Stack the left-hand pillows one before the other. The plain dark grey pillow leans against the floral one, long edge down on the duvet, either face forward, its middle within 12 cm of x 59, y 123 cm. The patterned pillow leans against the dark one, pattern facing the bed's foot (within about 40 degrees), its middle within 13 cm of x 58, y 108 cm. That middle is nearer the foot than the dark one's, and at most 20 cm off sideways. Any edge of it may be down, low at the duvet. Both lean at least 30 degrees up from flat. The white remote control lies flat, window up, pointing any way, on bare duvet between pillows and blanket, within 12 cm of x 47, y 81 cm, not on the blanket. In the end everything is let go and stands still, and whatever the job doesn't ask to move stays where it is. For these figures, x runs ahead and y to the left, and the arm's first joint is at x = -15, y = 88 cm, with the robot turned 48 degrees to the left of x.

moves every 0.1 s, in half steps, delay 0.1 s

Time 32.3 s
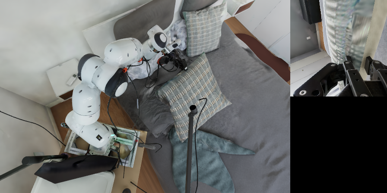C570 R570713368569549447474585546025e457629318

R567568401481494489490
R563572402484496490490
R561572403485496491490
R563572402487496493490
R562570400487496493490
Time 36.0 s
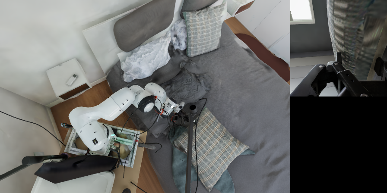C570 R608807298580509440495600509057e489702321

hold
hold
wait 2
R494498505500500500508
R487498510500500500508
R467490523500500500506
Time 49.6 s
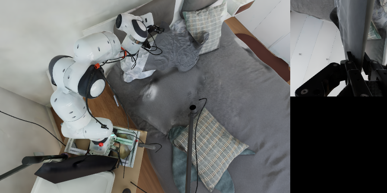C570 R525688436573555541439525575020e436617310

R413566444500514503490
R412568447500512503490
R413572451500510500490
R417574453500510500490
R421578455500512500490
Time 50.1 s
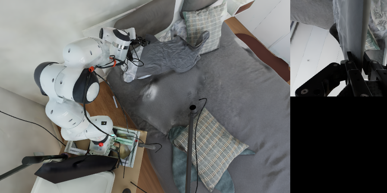C570 R502705424576555535446525580019e431613302

R424582458500510500490
R425586460499510498490
R426590461497508500490
R430592466496508498490
R433596466493508498490
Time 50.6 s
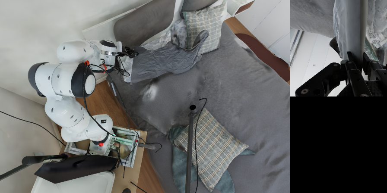C570 R482726416578555529451526583019e426615306

R436598471492508496490
R439600471492508496490
R445600475491508495490
R449602477488506494490
R453594486485506491490
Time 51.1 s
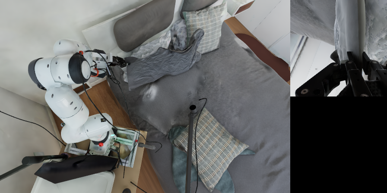C570 R465750410581553523455534583019e416623320

R458588492483506491490
R467574503479508489490
R471564508474508487490
R481548508477506487490
R487538503481506489490
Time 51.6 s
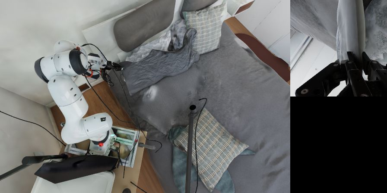C570 R454770412586549512460551576019e406638335

R493522498487504493490
R496512498491504495490
R501506492493502495490
R504502489495500497490
R506502488
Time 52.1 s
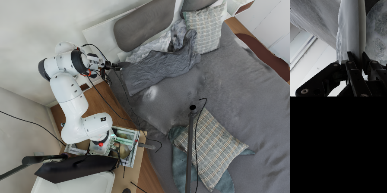C570 R452775414588546507464558573019e404646339

R506500488
R506500488
R506500488
R504500489
R504500492
R502500493
R502500493
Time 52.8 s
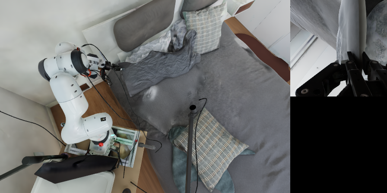C570 R452775413589546507464559572018e403646339

R502500496500502500540
R500498497500502500540
R500500497500502500540
R495502507501498502538
R495502507501498502529
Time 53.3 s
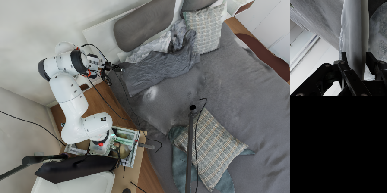C570 R452775412589545506465560572042e403646339

R497500505501500502519
R500500503501500502510
hold
hold
hold
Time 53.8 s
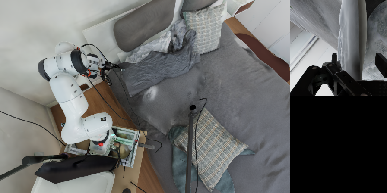C570 R452775413589546506465559573067e403646339

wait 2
R491498495500500500512
R483496491500500500512
R461490477500500500509
R447486465
R449474448499502498500
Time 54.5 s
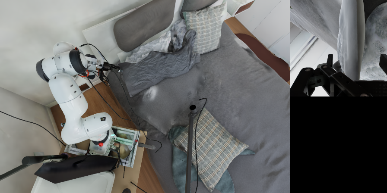C570 R447774410589546507464559572079e403644337

R462464439496502498500
R503450423493504501500
R534438414491506502500
R566436410491506502500
R575442411488506501500
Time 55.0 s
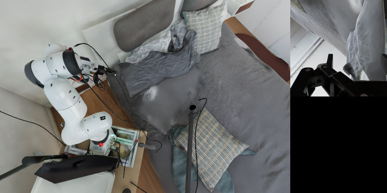C570 R446762392589546502467563570079e404631327

R588464421487506500500
R595480430486506501500
R610504446486508501500
R618516450484508502500
R623524459484508502500
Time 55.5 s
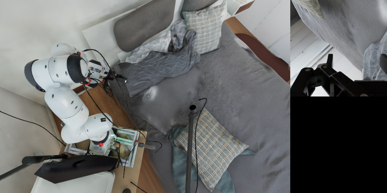C570 R470756373589545490471571564079e416622319

R623528459484508502500
R623530459483508501500
R624530461483508501500
R624530463484508500500
R626530462484508500500
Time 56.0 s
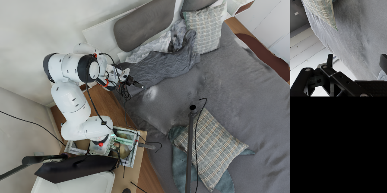C570 R503762361587544476475580555079e426627326

R622536457484508500500
R619540457486506501500
R614548454487506500500
R610552449488506501500
R605562445490504500500
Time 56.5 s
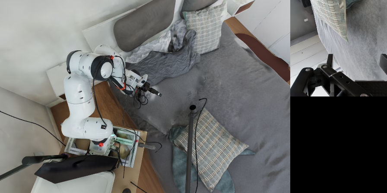C570 R533772348584540464478587545079e438639336

R603564444490504500500
R602566442492504499500
R602568442493504501500
R603570444493504501500
R602568442493504501500
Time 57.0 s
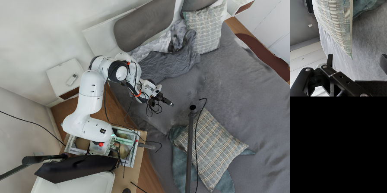C570 R559789331582537457479590538079e454659343

R603568444490502500500
R604568441490502500500
R588558453493504501500
R572546466494504499500
R542526482
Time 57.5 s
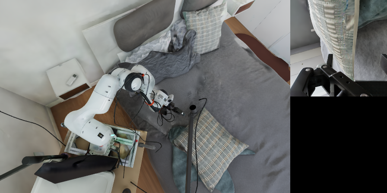C570 R583805315581534452480593532079e471681340

R526518487
R510508497
R507502502
hold
hold
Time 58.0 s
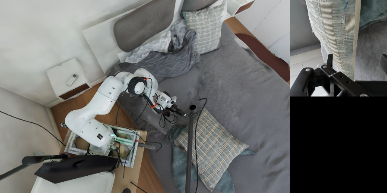C570 R588808313581533451481593531079e475687337

hold
R507508489496496498500
R515516478495494497500
R529532459493488491500
R540538453492486486500
R542536449492484486500
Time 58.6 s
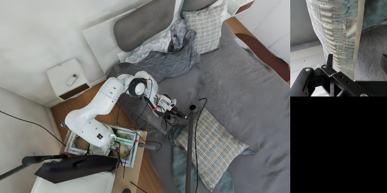C570 R591812307584528454483595526079e475693337

R537528453490484487500
R531510462491484489500
R525502467494486489500e518522478
R515500480497490492500e522504480
R512498486498494497500
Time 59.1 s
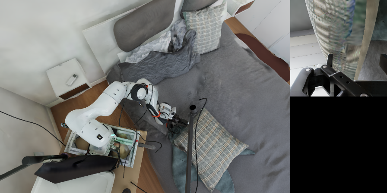C570 R598817296592515463490598516079e477707333

R508498497
R501498504
hold
hold
hold
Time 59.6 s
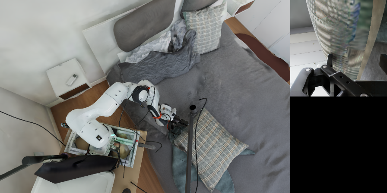C570 R600816295593514465490598515079e479706331

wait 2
R500500500500500500460
R501500502500500500460
R501500502500500500460
R500500500500500500460e509494493
R500500500500500500460e509494493
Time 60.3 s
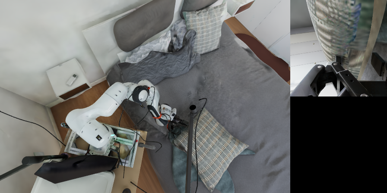C570 R600816295593514465491598515050e479706331

R502500499500502500460
R500500500500500500465
R499502498500500500471
R499502498500500500472
R499502498502500499472
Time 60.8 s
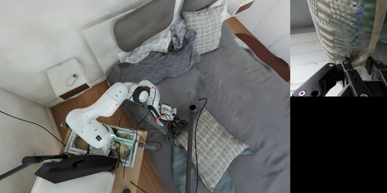C570 R600816295593514465491598515029e480705331

hold
R498492501
R498482504502502503490
R495454509508504507490
R491430517510506510490e503406513
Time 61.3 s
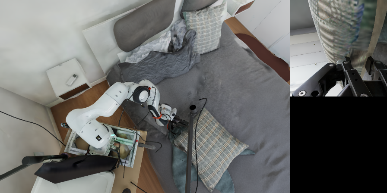C570 R600814295592515464490598517028e480702331

R484408528511504511490e494380515
R482400529513504510490
R479400542513504510474
R478400553515506509475
R473400575515506509475
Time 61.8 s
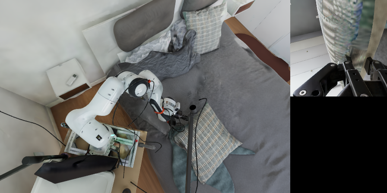C570 R597793302588529462481594530025e478676333

R470398582512506509490
R468398594511504507490
R464398600511504507490
R464402603512504509490
R465402601510504510490
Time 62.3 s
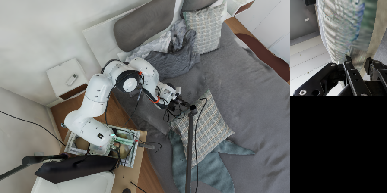C570 R589769326583542464475587543025e468651330

R467404600510504510490
R462408601509504508490
R458416605508504507490
R456424609508504507490
R451436612509502508490
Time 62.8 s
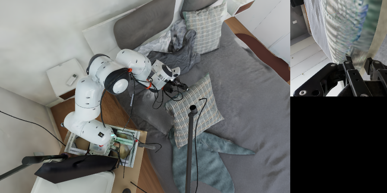C570 R579748354578553468469578554025e458635324

R448440615509502508490
R444444616509502505490
R443448619509502505490
R445456617508500507490
R447460613505500506490
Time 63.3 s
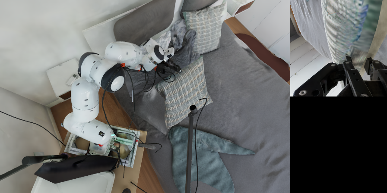C570 R564736386574562475464569563025e453632325

R451472610504500505490
R451486610504500502490
R457504603
R463512598
R464522590
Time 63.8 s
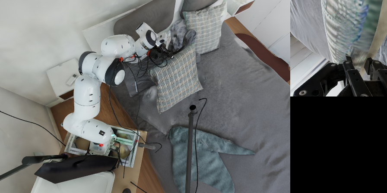C570 R551734414572566478461564566025e450640333

R466526583
R471530566
R475534558496502498490
R478538546493500498490
R478542540493500498490
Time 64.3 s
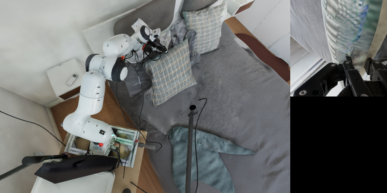C570 R542745432572566477462565566025e450658344

R485534530
R489524524496500498490
R493510513
R490508510
R495502504
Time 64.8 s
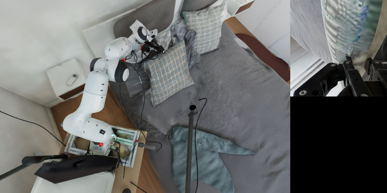C570 R539754438573564476462567563025e450671349

R496500501
R496500501
R494498499
R494498499
R494498499
hold
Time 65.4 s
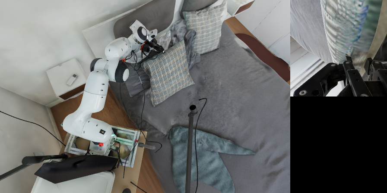C570 R539754439573564476462567563025e450672349

hold
hold
hold
R500500500499500498540
R500498500499500498540
R500498500499500498539
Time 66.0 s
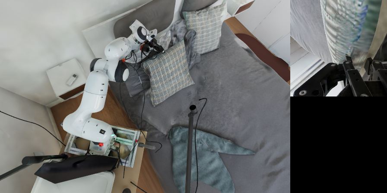C570 R539754438573564475463568564030e450672349

R501502504500498500530
R501504502500500500521
R503504500500500500511
hold
hold
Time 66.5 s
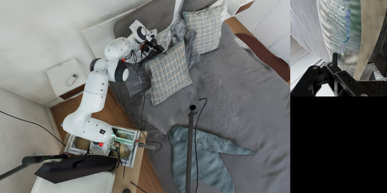C570 R539754439573563475463568564065e449672349

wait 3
R492494503
R485486504
R465468510
R449454512
R418444503501498504500
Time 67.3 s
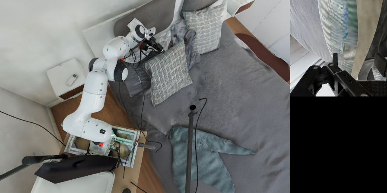C570 R534750441573564475463568563064e447669349

R401442491501498507500
R384444469501496512500
R377448460501496514500
R369464453504494518500
R368472456504494518500
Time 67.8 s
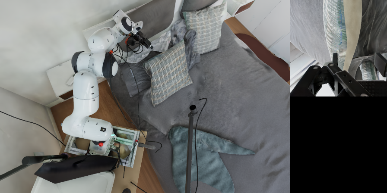C570 R506735437568570478454563563064e438647342

R367488457504494518500
R365498461502494516500
R362506464504494518500
R361508462502494519500
R362508464502494519500
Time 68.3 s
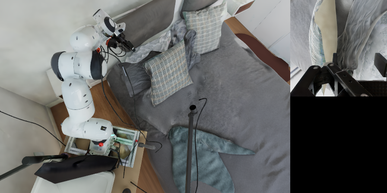C570 R470733428557581484441554561064e430630329

R362508464504494518500
R362508464504494518500
R362508461502494519500
R362508464502496519500
R363508465504496518500
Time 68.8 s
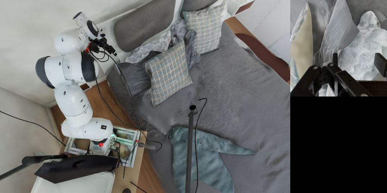C570 R434734420544589489430542558064e424622320

R362510464504494518500
R363508463502494519500
R362508464502494519500
R363506465502494519500
R363510465504494518500
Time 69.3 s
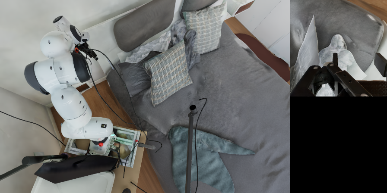C570 R397736412529595494420528553064e418620316

R366510466504496518500e470498491
R371522469502496516500e468506502
R375534471501496517500
R388560481501496514500
R395578486503496513500
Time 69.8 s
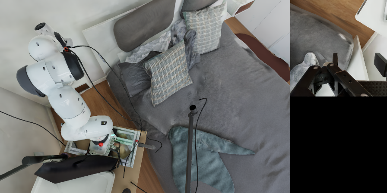C570 R362742404515599497414514549064e411621316

R402596488503496510500
R406606490502498509500
R414610494502498509500
R412612498502498509500
R426592497501498507500
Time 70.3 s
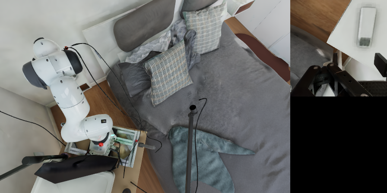C570 R337767400505600499412505546064e402634329

R440572499501498504500
R466542502
R479528499501500502500
R493510501
hold
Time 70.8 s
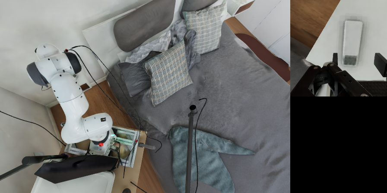C570 R325782399501600499411502545064e395645336

hold
hold
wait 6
R500522503500502500500
R499542506500506500500
R496574511501508502500
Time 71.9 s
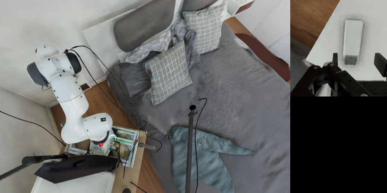C570 R326784399502600499411502546064e395647336

R494588515501508502500
R494578512
R495560509
R497540505
R498538501
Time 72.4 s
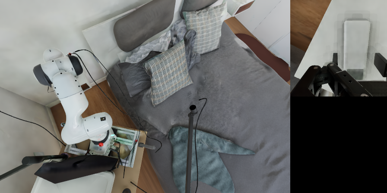C570 R325802401501600499413502550064e390659341

R497530502
R498520504
R498506504
hold
hold
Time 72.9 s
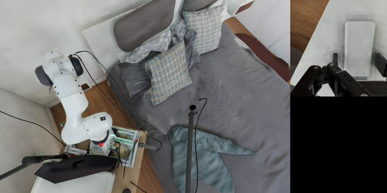C570 R325807401501600499413501550064e389663342

hold
R500502503500500500460
R500502503500500500460
R498502501500500500460
R500500500500500500460
R500500500500500500460
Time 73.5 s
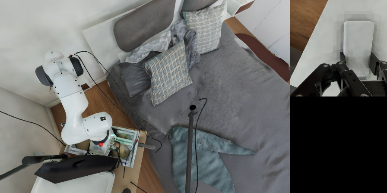C570 R325807401501600499413501550042e389663342

R500500500500500500460
R502488499500500500460
R502476499
R505444496
R508422494
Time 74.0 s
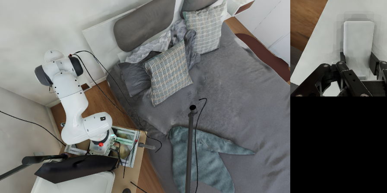C570 R325804402501600500413501550042e390660341

R519404488
R524400486
R549414479498502501490
R570428475498504501490
R602450468500506500490
